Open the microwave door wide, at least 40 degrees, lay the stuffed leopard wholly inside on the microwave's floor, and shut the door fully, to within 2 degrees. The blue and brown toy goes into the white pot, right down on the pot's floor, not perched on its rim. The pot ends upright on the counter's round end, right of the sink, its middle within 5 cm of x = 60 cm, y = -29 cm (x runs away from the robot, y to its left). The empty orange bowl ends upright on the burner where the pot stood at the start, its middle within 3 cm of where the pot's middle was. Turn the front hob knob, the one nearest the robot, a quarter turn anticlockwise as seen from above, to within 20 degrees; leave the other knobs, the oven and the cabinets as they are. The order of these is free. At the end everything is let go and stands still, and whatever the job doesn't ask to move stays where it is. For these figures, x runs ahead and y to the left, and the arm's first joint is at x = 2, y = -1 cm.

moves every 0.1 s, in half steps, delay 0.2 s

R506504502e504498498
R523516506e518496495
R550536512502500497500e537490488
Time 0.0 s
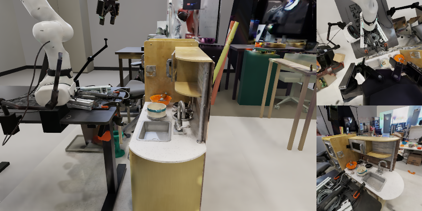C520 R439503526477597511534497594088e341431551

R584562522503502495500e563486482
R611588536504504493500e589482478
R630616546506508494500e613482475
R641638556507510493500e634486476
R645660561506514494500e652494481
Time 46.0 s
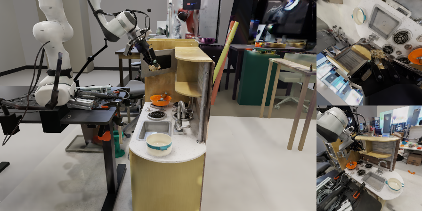C520 R501557550556577470469553579032e386431549

R559508578496480485490
R574516576508488484490
R586524572521496483490
R594528565528500483490
R599534564536502486490
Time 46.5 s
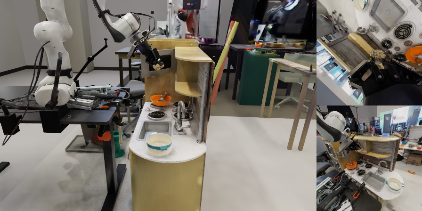C520 R508557562566571475464559572032e392433551

R601538565542502487490
R591536561541502489490
R593536559543504490490
R594538561545504490490
R586534558542504492490
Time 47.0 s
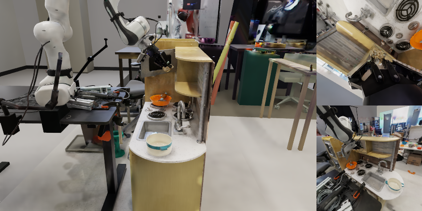C520 R522561570573567487470549582032e405439550

R586534555543504493490
R580534553541504493490
R573530549538504494490
R565528543534502496490
R553528536526502498490
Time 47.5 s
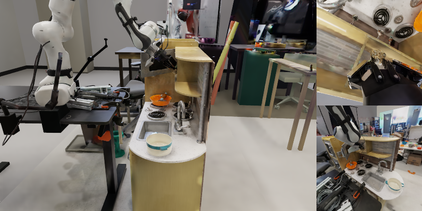C520 R536566577578563499474533591031e416447546

R546526528520502499490
R537524524514502500490
R532522521513502499490
R528520519512502501490
R527518518510502499490
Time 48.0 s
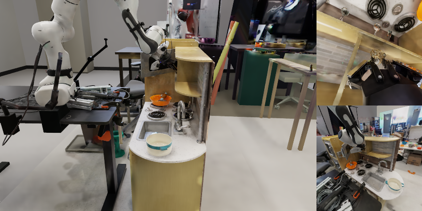C520 R543570581579561505475524594031e423454542

R525518517510502499490
R523516516510502499490e521530483
R519512515509502501490e518524483
R517510511507502500490
R513508509
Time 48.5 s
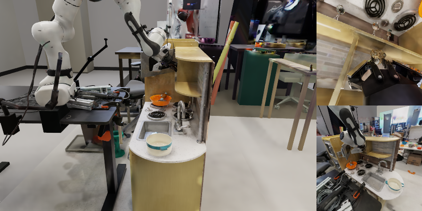C520 R546572582579561507476522594031e426457541

R511506509
R511504509
R511504509
R509504508
R507506504
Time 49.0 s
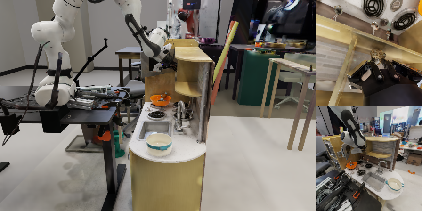C520 R547573583579561507476520595031e427459540

R503504502
hold
hold
hold
hold
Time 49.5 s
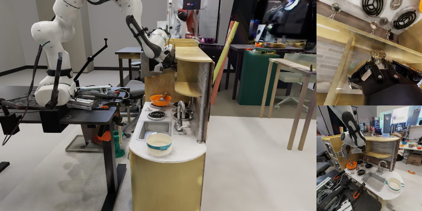C520 R548573584579560508476519595031e428460540

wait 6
R497500498500500500519
R497500498500500500519
R497500498500500500519
R497500498500500500512
hold
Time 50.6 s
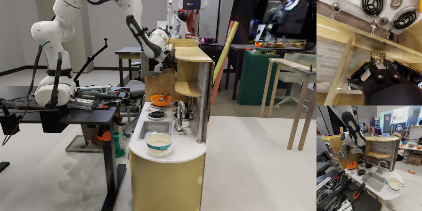C520 R548573584579560508476519595042e428460540

hold
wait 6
R484490499
R468482498
R443470488494498501500
R425458479489496502500
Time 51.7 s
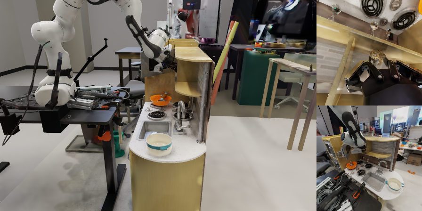C520 R547574584579561508476519595050e427459539

R431456478487496501500
R428454471483494503500
R433458467481492504500
R437464465481492507500e443448510
R443470467483494508500e448456509
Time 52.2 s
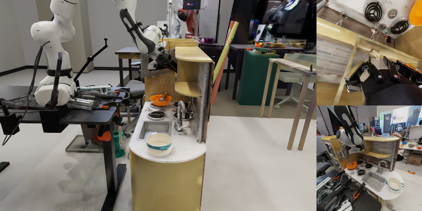C520 R537569582578562507473524593050e420452540

R457476474488496507500
R465478481489496505500
R471480486492496504500
R473482489492498504500
R476482489494498506500
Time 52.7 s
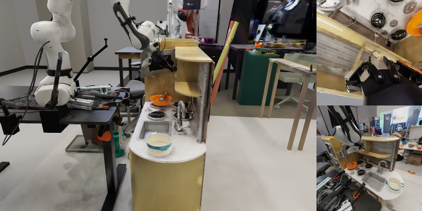C520 R529566577576565504468532589050e413445541

R477482487494498506500
R479482488495498504500
R481482489495498504500
R486484493
R489486495
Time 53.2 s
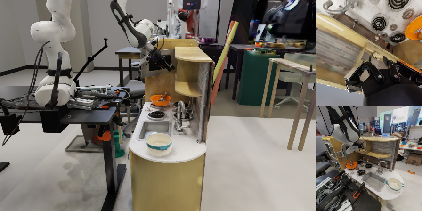C520 R525565575575566502466535587050e411443542

R494486498
R496488499
R497488501
R498490499
R500490500
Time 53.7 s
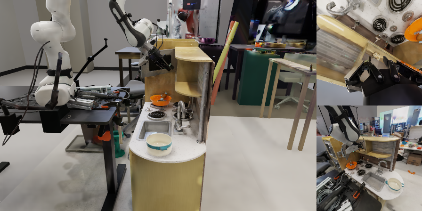C520 R524564574575567502465536586050e409442542

R501492503
R502494504
hold
hold
hold
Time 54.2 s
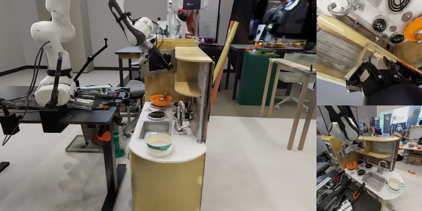C520 R523563574574567502465536587050e408441543

R501504498
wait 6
R483502489501506503460
R465500477499512504460
R439498462497520508460
R419490448494526508462
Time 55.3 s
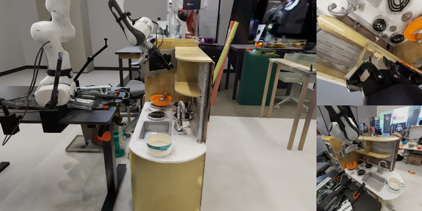C520 R523563574574568501466535587043e407441544

R408480443493528507472
R403474440491528506481
R401470439491530506491
R399472435489530505500
R420476447491524503500
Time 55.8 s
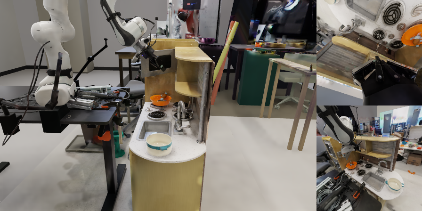C520 R511564566567574491476533591000e400437546

R418478450491526503500
R414480452491528506500
R402482452492532509500
R394482468496536509500
R387482485498538511500
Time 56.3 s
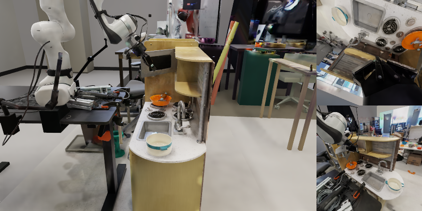C520 R497562559560578481489532594000e388431549

R401482494499532509500
R408484518502530508500
R415486534506530509500
R422490544509528508500
R429494556509526508500
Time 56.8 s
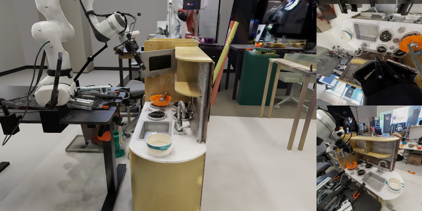C520 R482561561548584474506526596000e375428554

R434496559511526509500
R437498566512526511500
R452498547507518507500
R453500548507518507500
R450502553509520508500
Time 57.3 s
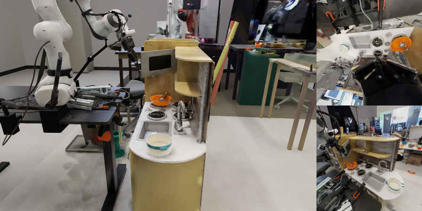C520 R471561575539589478520516597000e366428557

R445504564513524509500
R454502551509518508500
R469494554509520508500
R483490561511522512500
R495484576513524513500
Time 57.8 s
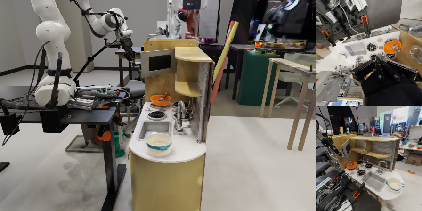C520 R464562587532593483530507595000e364428558

R521480577513522516500
R544480570511518519500
R556486557510516521500
R563498513505506518500
R563508475502498516500
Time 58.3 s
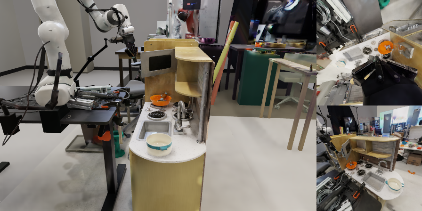C520 R467556600526596490541498591000e366428558

R549514458499496512500
R549514441498492511500
R551510438497488508500
R547508445498488506500
R554508445499486504500
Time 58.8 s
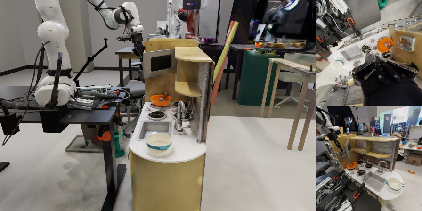C520 R478556595521597492540498591000e375429557

R558508445499484504500
R556510453499486504500
R563510453501484503500
R572512454501482503500
R564512461501484503500
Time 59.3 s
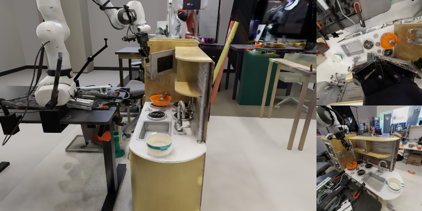C520 R487555584521598493532500595000e380429555

R573512462499484504500
R579512464499482504500
R572512471502484504500
R575514473501486506500
R573514477501486506500
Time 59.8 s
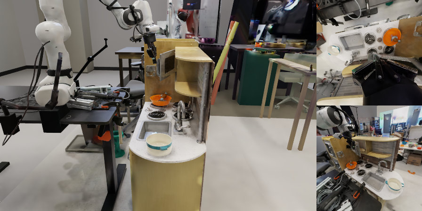C520 R499555575522597495522500598000e387431554

R568514481499486504500
R557514487501488506500
R547514491500490507500
R538514494500492507500
R531512497500494507500
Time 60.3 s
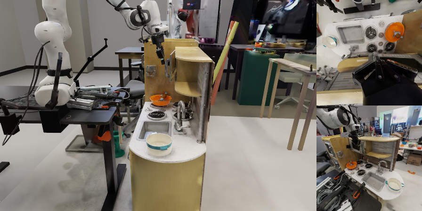C520 R511555570523597497513499599000e396434552

R524512497500494507500
R520510499500496507500
R517510499500496507500
R517510499500496507500
R516510498500496507500
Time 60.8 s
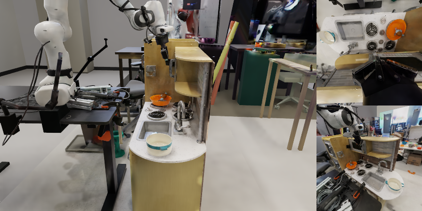C520 R517556568524597498509500600000e400436551

R509510501500498507500
R506510502500498507500e516508506
R506508502500500507500
R506508502500500507500
R506508502
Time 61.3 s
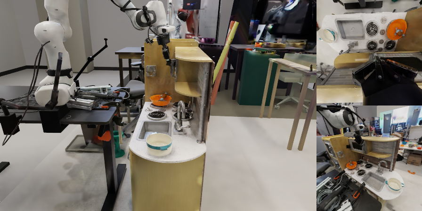C520 R519556568523597499507500600000e402437551

R506508502
R506508502
R506508502
R506506502
R506502502
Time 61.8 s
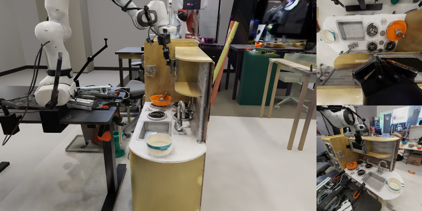C520 R519556568520598498507500600000e402438552

R506500502
R507498500
R507496500
R507496500
R507496500
R507496500
R507496500
R507496500
R486506507501508498500
R465516513503514499500
R440530522504524501500
R415542527503532502500
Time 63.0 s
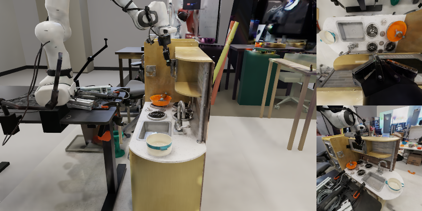C520 R519557568519598498508500600000e403438552

R396550529505536503500
R410534519502528501500
R409534514502530501500
R408536511501534503500
R404542510501538503500
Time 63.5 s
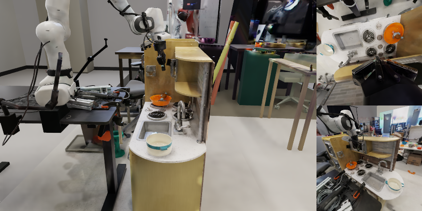C520 R510566574516599499524497597000e403438554

R405554513501540503500
R409562514501542503500
R420562512501538503500
R432572512501538503500
R441582513499540504500
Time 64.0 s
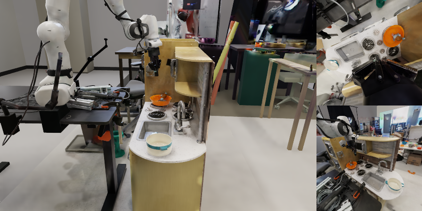C520 R499576578512599498545496589000e404439556

R446580512499538504500
R450586514502540504500
R451588515502540504500
R454580515502538504500
R454582518502540504500
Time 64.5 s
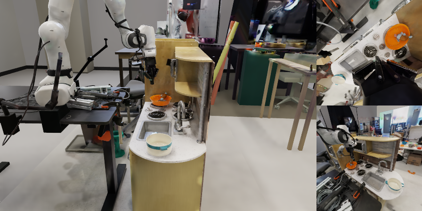C520 R492591581508600498565497576000e410443560

R458584520502542504500
R461578522504540505500
R463582523504542505500
R463584523506544506500
R464578522504542505500
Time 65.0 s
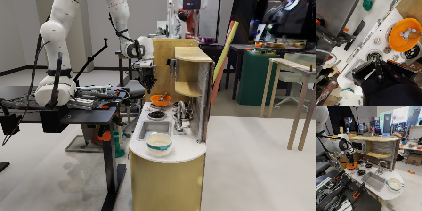C520 R487607583504600497580498560000e419451564

R471584522504536505500
R478582522503528502500
R486576522503524502500
R488568518503520502500
R487546516502516501500
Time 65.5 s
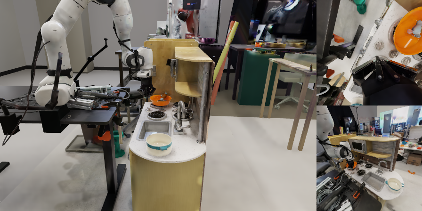C520 R484623587501600499590500543000e427461569

R490534515502512501500e512526515
R492526516502510501500
R493520514502508501500
R492518512
R490516508
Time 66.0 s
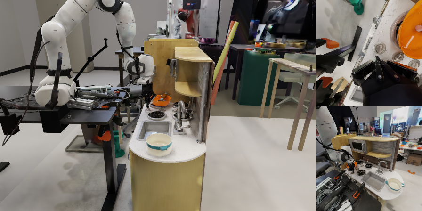C520 R484633588500600500593500537000e432470571

R488514507
R487512508
R487512508
R486506507
R486500507
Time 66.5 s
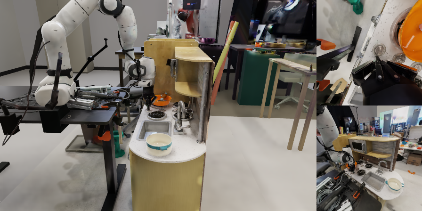C520 R486637589500600500593501536000e433474572

R484496506
R483492508
R481492507
R480490508
R480490508
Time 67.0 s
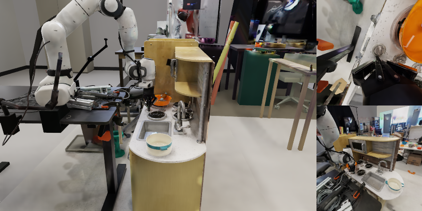C520 R486639589500600500593500536000e434476573

R480490508
R481490507
R483490508
R487490508
R497490508
R504492505
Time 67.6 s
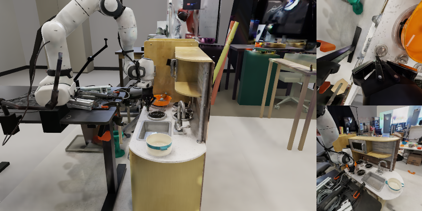C520 R484639589499600500594501535000e434475573

R509494501
R511496498
R509500497
R507502497
R503506495
